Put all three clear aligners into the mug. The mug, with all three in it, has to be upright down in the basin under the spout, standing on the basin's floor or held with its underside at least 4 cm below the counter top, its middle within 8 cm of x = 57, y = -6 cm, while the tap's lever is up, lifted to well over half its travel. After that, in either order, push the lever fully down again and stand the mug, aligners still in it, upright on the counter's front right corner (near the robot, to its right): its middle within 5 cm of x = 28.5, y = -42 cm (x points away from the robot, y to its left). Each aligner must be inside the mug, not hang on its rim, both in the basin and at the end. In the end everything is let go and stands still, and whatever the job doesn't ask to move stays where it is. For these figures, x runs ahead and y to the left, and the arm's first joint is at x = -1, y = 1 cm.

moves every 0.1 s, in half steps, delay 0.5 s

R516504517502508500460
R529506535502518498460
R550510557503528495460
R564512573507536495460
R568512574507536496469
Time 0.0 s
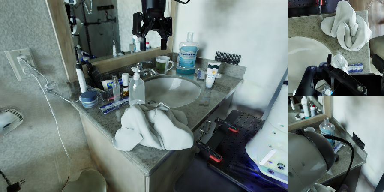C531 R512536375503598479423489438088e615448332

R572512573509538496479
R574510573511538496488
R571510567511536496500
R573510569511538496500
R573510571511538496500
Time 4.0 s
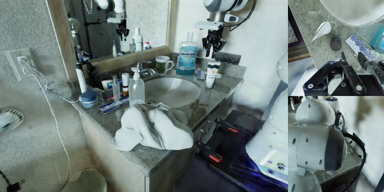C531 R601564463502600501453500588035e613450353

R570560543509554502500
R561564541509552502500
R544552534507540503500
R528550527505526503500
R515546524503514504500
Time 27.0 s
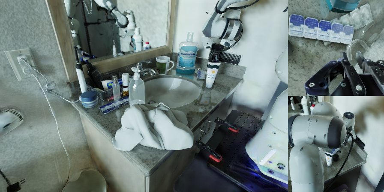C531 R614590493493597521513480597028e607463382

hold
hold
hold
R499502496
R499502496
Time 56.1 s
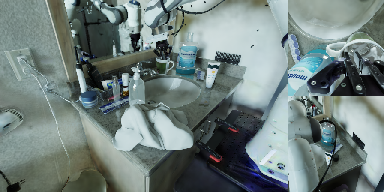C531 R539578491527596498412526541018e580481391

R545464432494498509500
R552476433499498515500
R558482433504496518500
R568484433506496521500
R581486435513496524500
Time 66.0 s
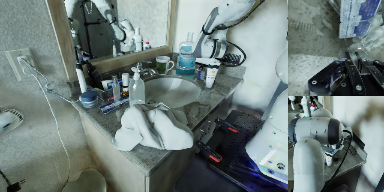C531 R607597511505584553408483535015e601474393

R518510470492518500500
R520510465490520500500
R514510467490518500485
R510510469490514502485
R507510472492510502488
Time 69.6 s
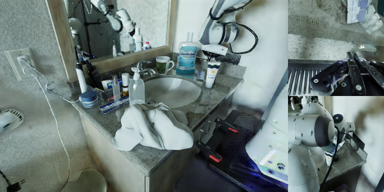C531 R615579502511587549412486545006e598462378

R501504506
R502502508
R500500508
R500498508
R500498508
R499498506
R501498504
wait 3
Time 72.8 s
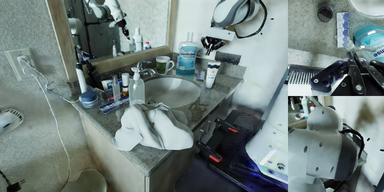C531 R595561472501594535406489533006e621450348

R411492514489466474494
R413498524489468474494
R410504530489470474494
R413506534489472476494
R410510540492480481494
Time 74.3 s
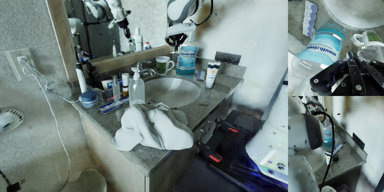C531 R551558484519592533402520499006e592456363

R475508517
R478506513494500499494
R480506512
R482506510494498499494
R482506510494498499494
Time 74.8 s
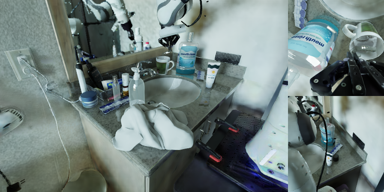C531 R543560491522591535403523499006e583462368

R483506507494498499494
R486506503494498499494
R490504500494498499494
R493504495492498502494
R495502493492500502494
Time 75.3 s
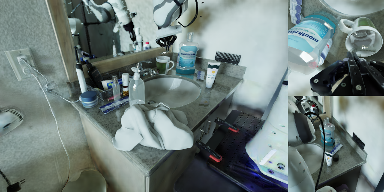C531 R541561495523590536403525500006e580464371

R496502493492500502494
R496500491492498502494
R495500493494498501494
R497500496
hold
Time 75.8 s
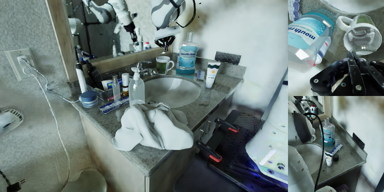C531 R539561496523590536403525500006e579466372

hold
hold
hold
hold
R502518498
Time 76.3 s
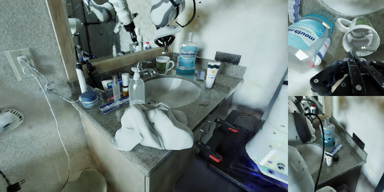C531 R539561495523591534403525498006e579466372

R503534495
R503552495
R503562495
R502556498
R502550498
R499540496
R499534496503502505494
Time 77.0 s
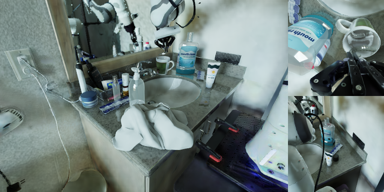C531 R539564495524591533403526498006e578467373

R499528494503502505494
R499524494503502505494
R499522494503502505494
R499522494505502505494
R499524494505502505494
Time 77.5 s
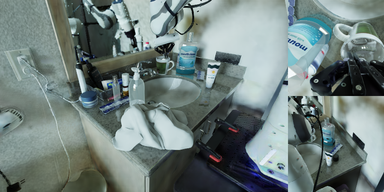C531 R540573495525591532404527497006e575470375

R499520494505502505494
R501514494503502504494
R501508494503502504494
R499504496503502505514
R499502496503502505512
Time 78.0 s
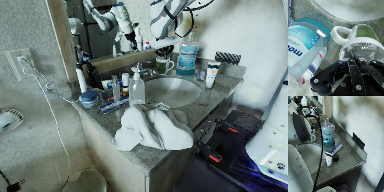C531 R539577495524592532404527497006e575471376

R499502496505502505511
R501502494
R502500491
R502498491
R503492493
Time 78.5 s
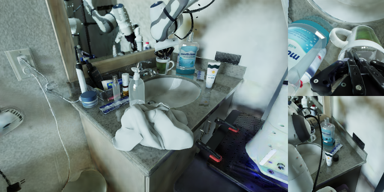C531 R539578495524592532404526497016e574471376

R503490495
R501490496
R501494496
hold
hold
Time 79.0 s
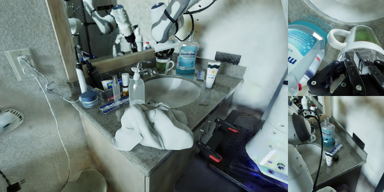C531 R539580495522592534403524498018e574471376

hold
R503502504
R503500504
R503500504
R503500504
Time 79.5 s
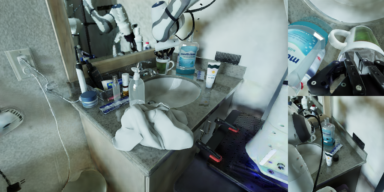C531 R539578494522592534403524498018e575470375

R501500504
R501500504
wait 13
R500474502
R500448502
R496418493498500502500
R492398479497500505500
R483414446495496517482
R475440417495494527482
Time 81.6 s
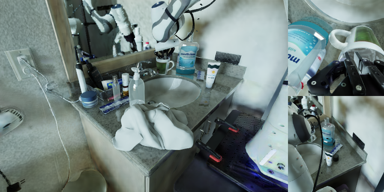C531 R540578494522591534403525498018e575470375

R474470399495492534485
R466496382494492542495
R459508376493492546500
R457510376493492546500
R457510376495492546500
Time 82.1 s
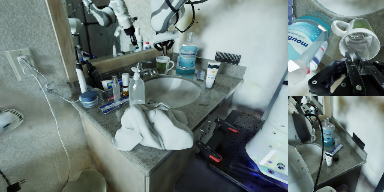C531 R537565494520591535402521500005e579466372

R455506378495492546500
R457504378497492546500
R460508382497492546500
R463512385497492546500
R477508407499494537500
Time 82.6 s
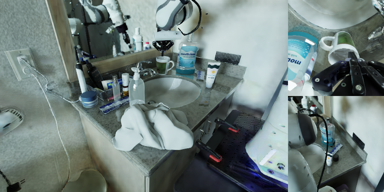C531 R529566479498594534400499497000e587459364

R490524439500494522500
R497536466502496512500
R494526491504498507500
R488516511505498505500
R482498522
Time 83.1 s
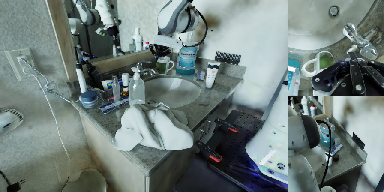C531 R519570461473591531404473495000e592455359

R475482529
R472466534
R472460532
R473458530
R474458532
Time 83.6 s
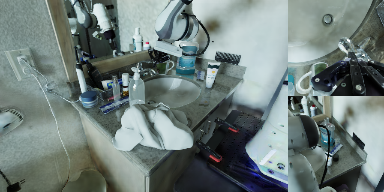C531 R517575458469590530405470494000e591455359

R476462533
R476464533
R483474526
R489484518
R496492511
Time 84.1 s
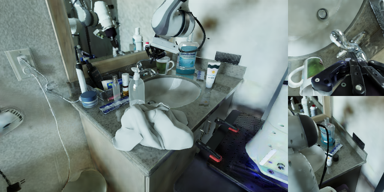C531 R511569462467589531405468492000e590456360

R499496506
R499496506
R501496504
R500496502
R500496502
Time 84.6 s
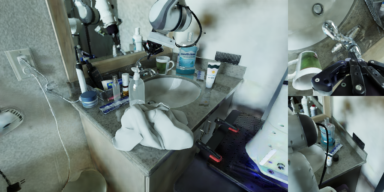C531 R508565466467589531406468492000e589456361

R500496502
R500496502
R500496502
R500496502
R500496502
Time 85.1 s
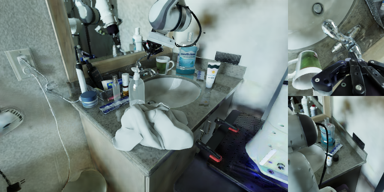C531 R508565466468589531405468493000e589457361

R500496502
R516498491
R533498479
R539498480501488494534
R540498478502476487534
R538500478502462481531
R535498479504456477522
R529498484504452477513
R526498489501452475500
R537498513500454478500
R548496537500458482500
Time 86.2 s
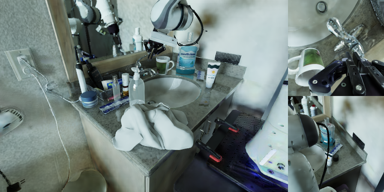C531 R512565467470590530405473486021e590456361

R553496549499464484500
R551502559499464486500
R538508558499464486500
R527512552498466488500
R511514535496474491500
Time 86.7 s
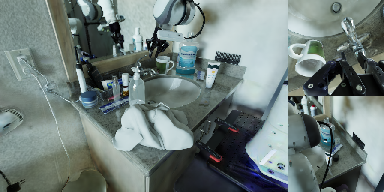C531 R518563469475593525409486461034e592456362

R500516522496470491500
R493516514495462487500
R489524508496464489500
R489530508496472493500
R491536506497480495500
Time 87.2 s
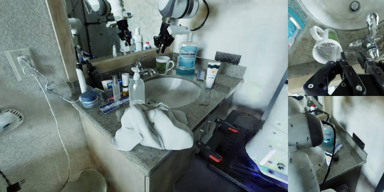C531 R528560480480595523416495445034e592457366

R490538502497484496500
R490538500497486496500
R489534498498488498500
R490532500498488498500
R489528498498490500500
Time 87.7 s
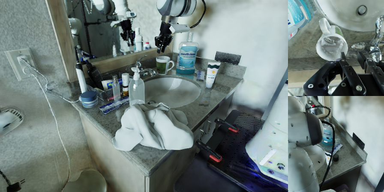C531 R528562484483597519425500433034e590460370

R489522496498490500500
R489518494498492500500
R489514494498492502500
R490512492498494502500
R490512492496494503500
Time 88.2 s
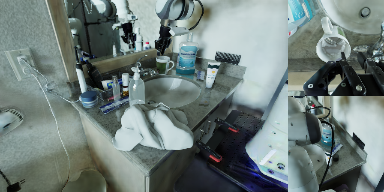C531 R528566485484597518428501431034e588462372

R492512491
R495510493
R495506495
R495502497
hold
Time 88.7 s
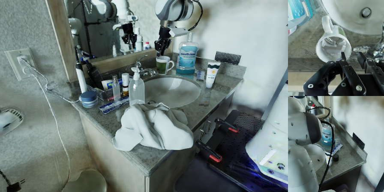C531 R528567485484597518429501429034e588462373

hold
hold
hold
hold
R503508504
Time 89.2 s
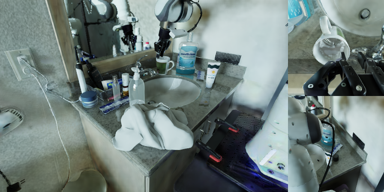C531 R527568484483597516431500428034e588463374

R505520505
R504532507
R502542510
R498546511
R496546511
R494544509
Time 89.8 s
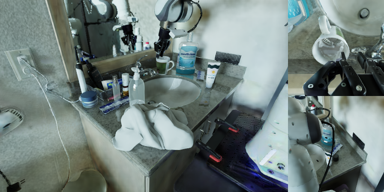C531 R527569484483597516430499428034e587463374

R494540509
R494528509
R496516509
R498506509504500501466
R497500507504500501466
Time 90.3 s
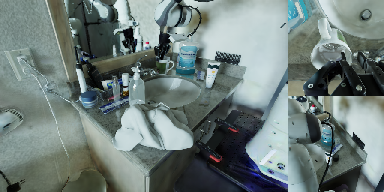C531 R527576485483597515430499428034e586465377

R497500507504500501470
R498500502502500500479
R500502500502500500488
R502504498500500500492
R502506498500500500492
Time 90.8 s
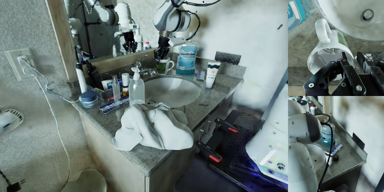C531 R527579485483597516430499428021e585467378

R502506498500500500492
R502506498
R502506498
R501506496
R501506496
R501490496
R501476496
R501462496
R501446496
R501446496
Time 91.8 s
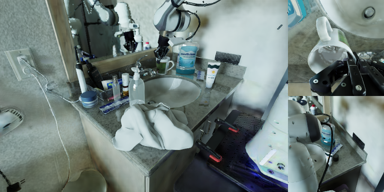C531 R526579486482597517430500428008e585467378

R503452493
R503456495
R504460497
R504462497
R504462497
R504464499
R506472499
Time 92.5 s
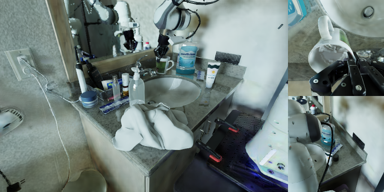C531 R526577486482597517430500428008e585466377

R506486501
R506498501
R504508501
R502510502
R500510502
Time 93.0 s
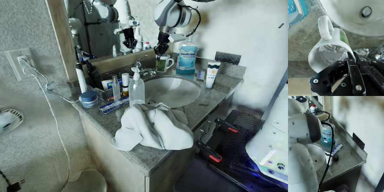C531 R526572486481597516431499428008e586465376

R498510500
R498508500
R498506500
R496502503
R496500503
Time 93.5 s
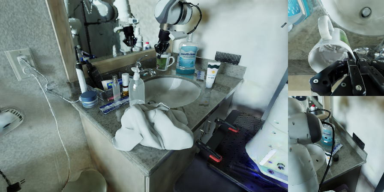C531 R527571486482597516430499428008e587464376

R496498503
R499498504
R499498504
R499498504
hold
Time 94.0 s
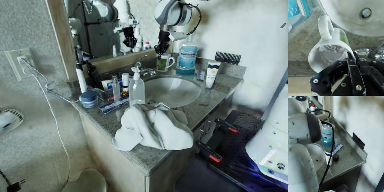C531 R527572485483597516430499428008e587464376

hold
hold
hold
R504502477
R507502454
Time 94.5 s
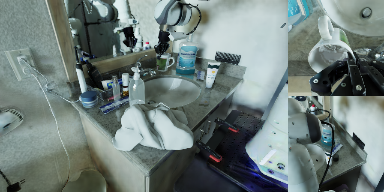C531 R527572486483597517430500428008e586464375

R513502424502500498493
R520500398
R523492400
R527492391
R531494390
R531496400
R531506398502500500493
R528514394
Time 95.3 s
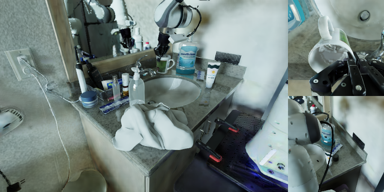C531 R526574478484597518430502428007e588462372

R524514407
R521528410
R518540417502500500493
R516538429
R510554437
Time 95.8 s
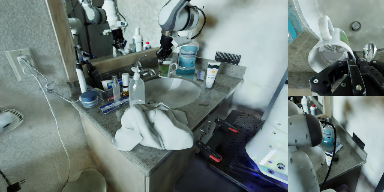C531 R529576463485597518430503428007e592456364

R505562444
R502558457502498500493
R492568459
R482576459
R478568464
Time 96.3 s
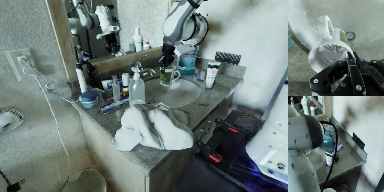C531 R531584450486597519430504429007e593455360

R467566470
R463558477500502498493
R464544485
R459532498
R460520512
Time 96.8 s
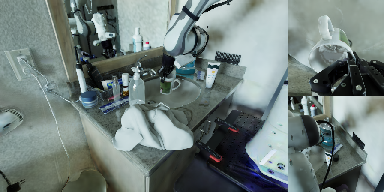C531 R529596443486597520431505428007e589457362

R465512521
R475508519
R481508518
R482506514
R482506512
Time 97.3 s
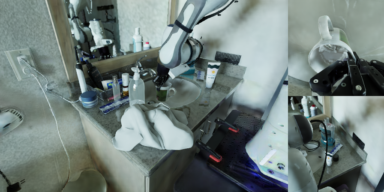C531 R523604439486597520431505428007e582461365

R482504512
R482506510
R484506509
R489506506
R495504503
